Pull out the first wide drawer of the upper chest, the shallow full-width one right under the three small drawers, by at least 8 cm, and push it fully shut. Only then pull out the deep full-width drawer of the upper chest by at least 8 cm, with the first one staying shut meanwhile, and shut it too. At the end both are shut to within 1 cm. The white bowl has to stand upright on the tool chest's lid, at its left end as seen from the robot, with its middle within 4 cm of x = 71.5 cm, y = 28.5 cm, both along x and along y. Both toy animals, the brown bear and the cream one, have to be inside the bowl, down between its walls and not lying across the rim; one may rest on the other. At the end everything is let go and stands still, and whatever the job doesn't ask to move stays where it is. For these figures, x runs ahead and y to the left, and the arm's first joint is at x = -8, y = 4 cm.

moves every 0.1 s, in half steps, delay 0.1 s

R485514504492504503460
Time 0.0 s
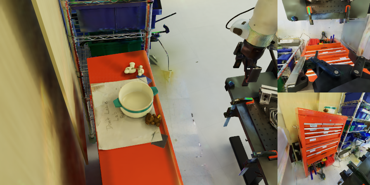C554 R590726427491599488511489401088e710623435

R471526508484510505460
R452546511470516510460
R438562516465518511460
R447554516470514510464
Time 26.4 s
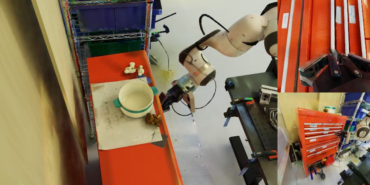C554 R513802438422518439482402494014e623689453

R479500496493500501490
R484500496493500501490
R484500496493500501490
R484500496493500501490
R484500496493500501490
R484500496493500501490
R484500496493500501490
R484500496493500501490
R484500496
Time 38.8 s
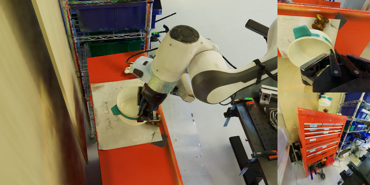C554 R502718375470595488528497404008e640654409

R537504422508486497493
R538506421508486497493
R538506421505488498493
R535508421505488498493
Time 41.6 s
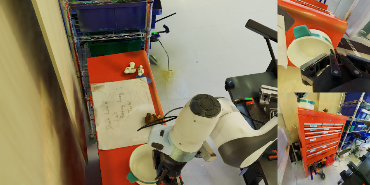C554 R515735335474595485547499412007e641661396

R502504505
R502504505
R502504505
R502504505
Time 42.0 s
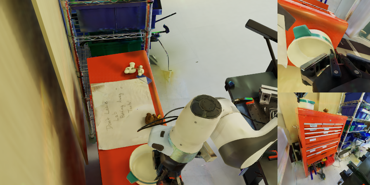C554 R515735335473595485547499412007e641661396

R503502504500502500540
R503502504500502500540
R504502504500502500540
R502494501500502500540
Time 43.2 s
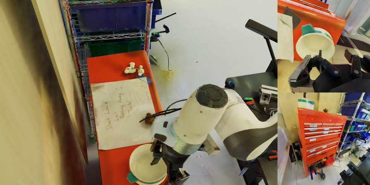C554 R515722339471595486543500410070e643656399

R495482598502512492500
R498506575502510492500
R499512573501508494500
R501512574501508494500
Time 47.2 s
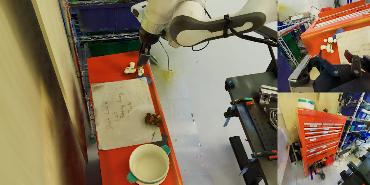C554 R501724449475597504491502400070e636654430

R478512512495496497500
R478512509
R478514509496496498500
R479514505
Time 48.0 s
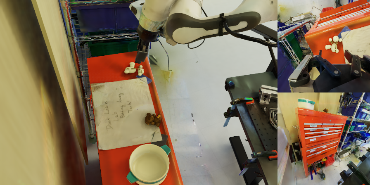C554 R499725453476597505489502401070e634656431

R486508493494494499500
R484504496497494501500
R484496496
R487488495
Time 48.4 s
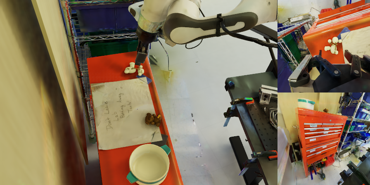C554 R499728453477597502490500400070e633658432

R491486495
R496488498
R500492500
hold
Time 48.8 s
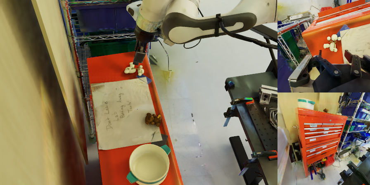C554 R497726452476597502491500400070e632659432

hold
R504502500
R504502500
R504502500
R504502500
R504502500
R504502500
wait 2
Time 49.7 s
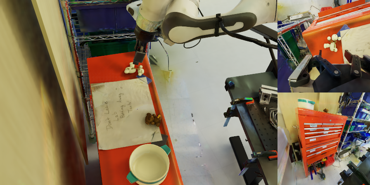C554 R497726452476597502491500400070e632659432

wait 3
R498512499
R495526502
R488546501
R481556502499498502500
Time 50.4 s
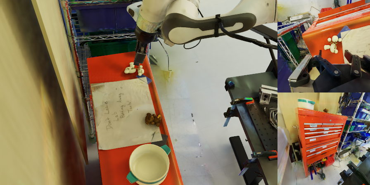C554 R498728453477597502491500400070e632660432

R478556500
R474554498
R473546500
R473538500
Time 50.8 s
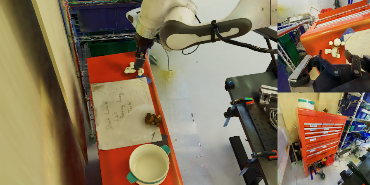C554 R498735453478598502491500400070e631661431

R476532499500496504500
R476524499
R476522499
R476522499
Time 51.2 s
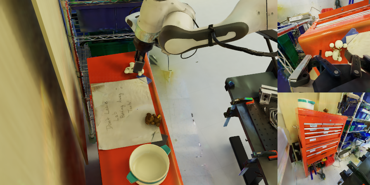C554 R497739453478598502492501400070e630663431

R474522498
R474522498
R474518498
R476512499
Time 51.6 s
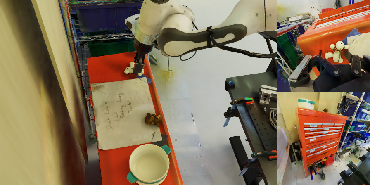C554 R497742453478598503492501400070e629664431

R476508499
R476506499
R477504497
R477504497
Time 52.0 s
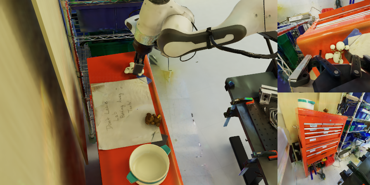C554 R496742453478598502492501400070e629665432

R479506498
R484504501
R490504502
R496500500
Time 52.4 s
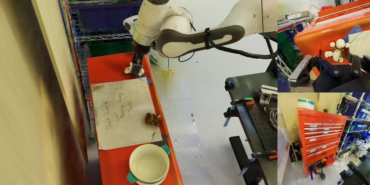C554 R494743453476597502493500400070e628666432

hold
hold
hold
R503500499
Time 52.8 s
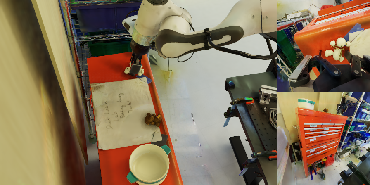C554 R493743453476597502493500400070e627667432

R504500500
R504500500
R504500500
R504500500
R504500500
R504500500
R504500500
R504500500
R504500500
R504500500
R504500500
R504500500498500499460
R504500500499500497460
R504500500498500499460
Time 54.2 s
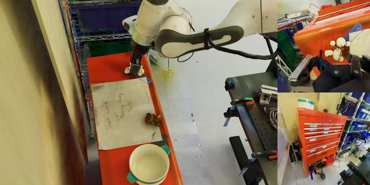C554 R493743453476597502493500400063e627667432

R503500499500500500460
R503498499500500500460
R503498499500500500460
R503498499500500500460
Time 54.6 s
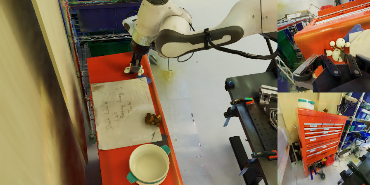C554 R494743453476597501493500400042e627667432

R503498499500500500460
R503498499500500500460
R503498499500500500460
hold
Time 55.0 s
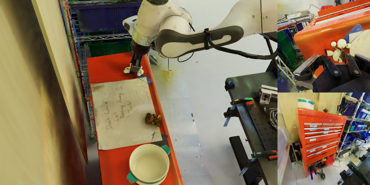C554 R494743453476597501493500400042e628667432

hold
hold
hold
R501478485
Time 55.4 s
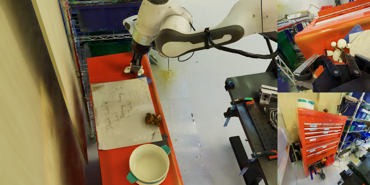C554 R494743453476597501493500400042e628666432

R505456471500498500490
R514422451500496500490
R521398437500494500490
R529390421502492501490
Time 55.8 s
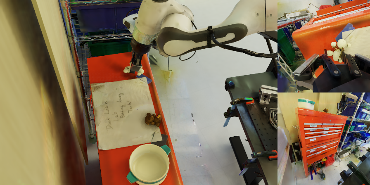C554 R494734447475597500496498400042e630663430

R533394412503492499490
R532426411503492499490
R528456413504492500490
R523480420504492500490
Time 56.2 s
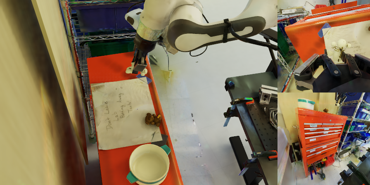C554 R497719431473596496503497400042e635656426

R516498450505498498490
R510502449506498501490
R506504445505496503490
R505502428506494505490
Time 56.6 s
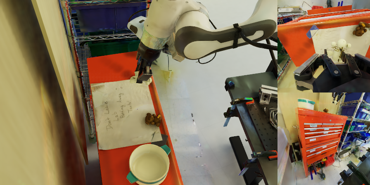C554 R500719420474596494509496400042e638653423

R501500445506496505490
R501498440506496505490
R500496437505496507490
R500496428505494507490
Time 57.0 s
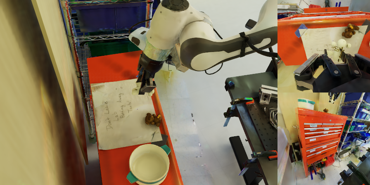C554 R501719409474596493514497401042e639651420

R498498445505498507490
R498498441504496506490
R498498438504496506490
R499498428505494507490
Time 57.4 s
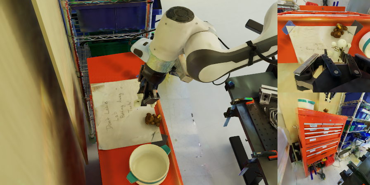C554 R503719396473596490521496402042e640651416

R496498446505496507490
R496498442505496507490
R496498437505496507490
R496496428505494507490
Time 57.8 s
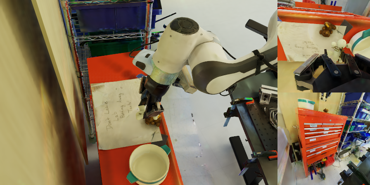C554 R504719385472595489527497404042e641651413

R492498445504498506490
R490498441503498508490
R487498437504496509490
R486498426504496509490
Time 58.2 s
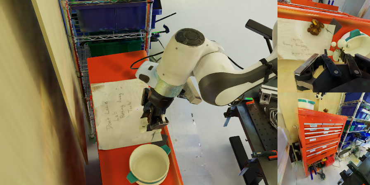C554 R507719373471595486533496406042e642651411

R484500443504498509490
R481500436504498509490
R475502438504498509490
R473504437504498509490
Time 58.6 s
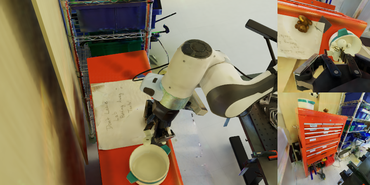C554 R509718362471594485538497408042e643651408

R470506440504498509490
R466508460504502509490
R463512470503504508490
R463516477504506506490
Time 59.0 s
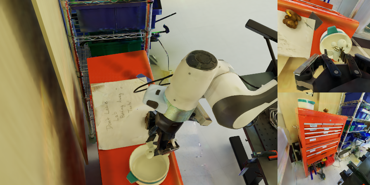C554 R511719354471594483542497409042e643652405

R463516479504508506490
R463516479504508506490
R465516480504508506490
R467514481504508506490
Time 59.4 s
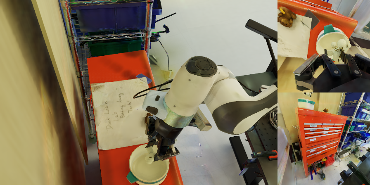C554 R510721350471594483543497410042e642654404

R468514484504508506490
R468512484504508506490
R466510487504508509490
R466508492504508509490
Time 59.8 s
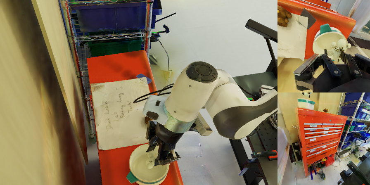C554 R511722348471594483543497410042e642655403

R466506496503508508490
R466506501504508506490
R465506503504508506490
R465506503504508506490
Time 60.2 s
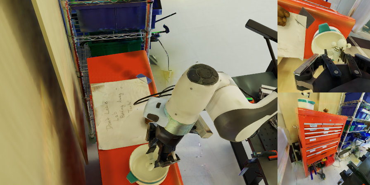C554 R510722347470594484542498409042e641656402

R469504500502506505490
R473498500502504505490
R482490500
R488486501
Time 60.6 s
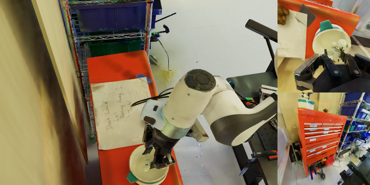C554 R507724347468594486540500408042e639658402

R497488501
R502494501
R506500501
R508502502
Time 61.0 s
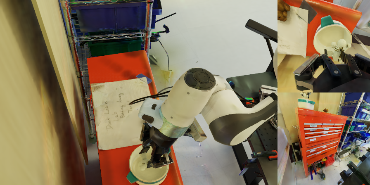C554 R505722347467593486540500408042e639659402

R508502502
R508502502
R508502502
R508502502
R508502502
R506502501
R506502501
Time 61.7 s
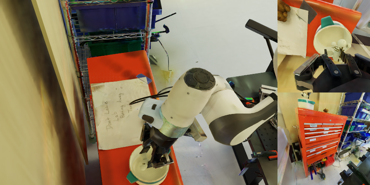C554 R506723347467593486540500408042e639659402

R504500500
R504500500
R504498500
R504498500
R504498500
R503496499
R502506501
R500518500
R497534501
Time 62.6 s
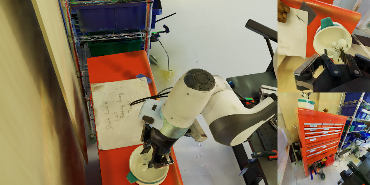C554 R507724347468594486540500408042e639659402

R494542499
R490540497
R487538495
R483534494
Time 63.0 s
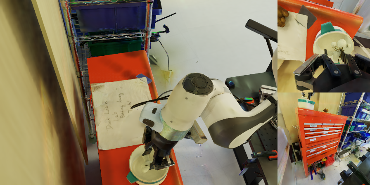C554 R508729348470594487539500408042e639659402

R481530493497500505490
R481528493497500505490
R479526492497500505490
R479526492497498505490
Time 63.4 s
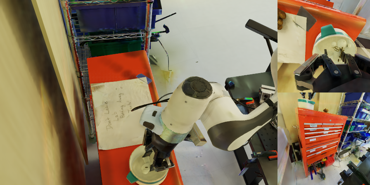C554 R508733348470594487539500408042e639660401

R480526490497498505490
R480522490497498505490
R479516492497498505490
R479512492497500505490
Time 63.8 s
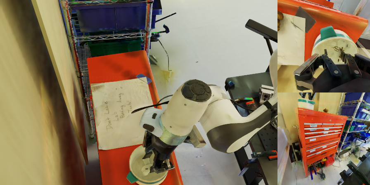C554 R508735348470595487539500408042e638660401

R479508492496500507490
R479508492496500507490
R481508493497500505490
R485508495
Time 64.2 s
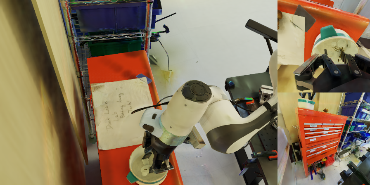C554 R507735348468594487539500408042e638660401

R488506496
R491502495
R493498496
R495496497
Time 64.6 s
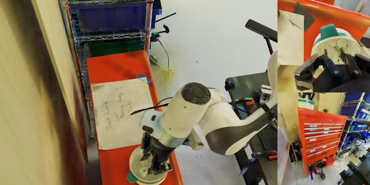C554 R506737348468594487539500408042e638661401

R495496497
hold
hold
hold
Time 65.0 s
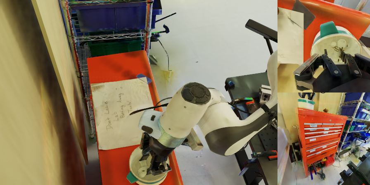C554 R505736347467593486539501408042e638662401

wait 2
R504500500
R504498500
R504500500
R504500500
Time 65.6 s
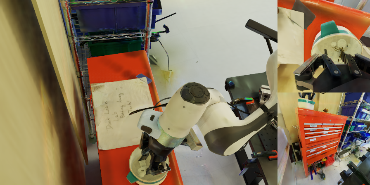C554 R505736347467593486539500408042e637662401

hold
hold
hold
hold
R502498501500498500514
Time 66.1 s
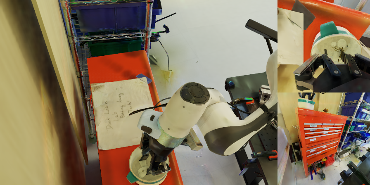C554 R505736347468594486539500408042e637662401

R502498501500498500514
R502498501500498500514
R502498501500500500508
hold
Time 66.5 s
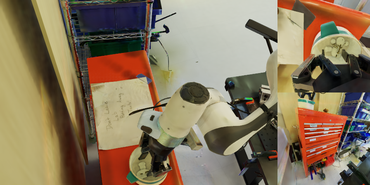C554 R505736347468594486540500408056e637662401

hold
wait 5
R504474502
R507452504500502500500
R514420516499510497500
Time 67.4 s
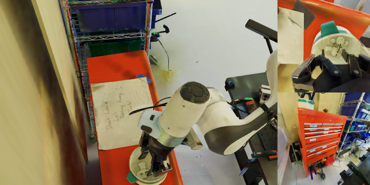C554 R505734347467593486540500408056e638661401

R520396528500518496500
R523414556502532492500
R522440581503542490500
R516474571504536493500
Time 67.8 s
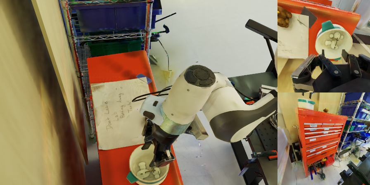C554 R508720352469594487531497405056e640656403

R516500580504540493500
R519512586505546491500
R519514573506538492500
R523510579506540492500
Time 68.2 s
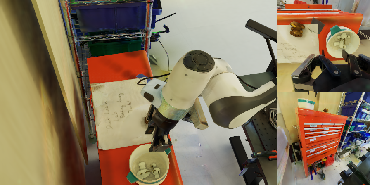C554 R509719363472596493513496401056e642653405

R526506585506546492500
R524504573505538494500
R525504580508538493500
R526506582508538493500
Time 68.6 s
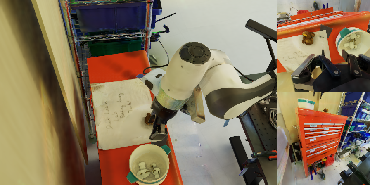C554 R511720372475597496498496400056e643651407

R524508581508538493500
R522512576507532495500
R519514564506526496500
R518514554507520499500
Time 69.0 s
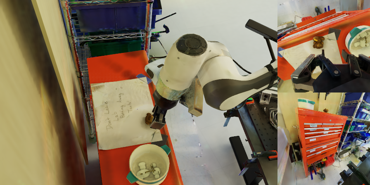C554 R513721382479598501482497402056e644650409

R517514547507516499500
R513510540506514501500
R511508537506512501500
R509506536505512503500
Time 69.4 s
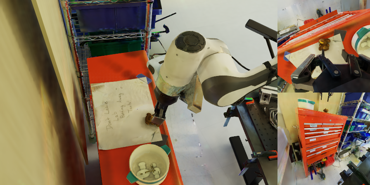C554 R515723387481598502478498403056e645648410

R507506535505512503500
R505506534505512503500
R503506529506510505500
R502504523506508505500
